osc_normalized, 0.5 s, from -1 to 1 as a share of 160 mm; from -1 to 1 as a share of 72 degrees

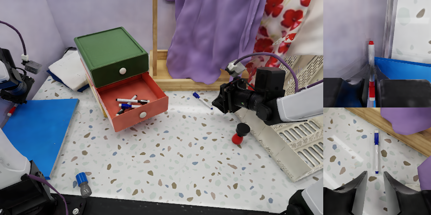R 389 -161 67, 69 59 -42, 65 -76 1, 32. L 358 580 26, 50 45 -74, 5 -87 -49, 8. Camera -111 8 568, 66 4 -75, 8 -100 2

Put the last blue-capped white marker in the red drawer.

[0.080, 0.034, -0.043, 0.006, -0.036, 0.002, 0.26, 0.010, 0.002, -0.014, 0.000, 0.000, 0.000, 1.00]
